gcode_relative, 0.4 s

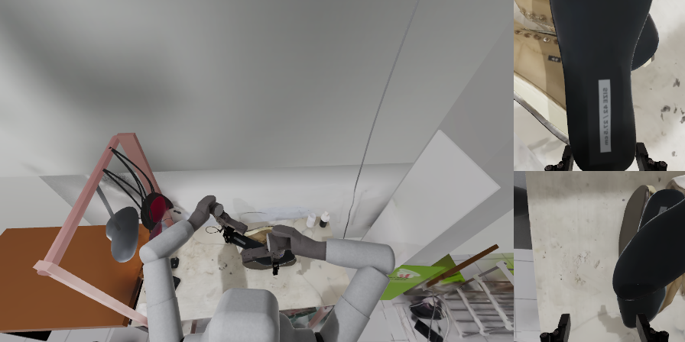R 324 -102 236, 6 3 -100, 99 8 7, 69. L 510 97 150, -10 -26 -96, -83 55 -6, 65. Camera -63 -34 1227, 71 -1 -71, -3 -100 -2

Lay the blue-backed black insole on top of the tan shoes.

T1 G91 G1 X0.0 Y0.0 Z0.0 A0.0 B0.0 C0.0 S70.2
T2 G91 G1 X15.8 Y-12.9 Z-14.4 A-1.7 B3.1 C25.3 S48.8
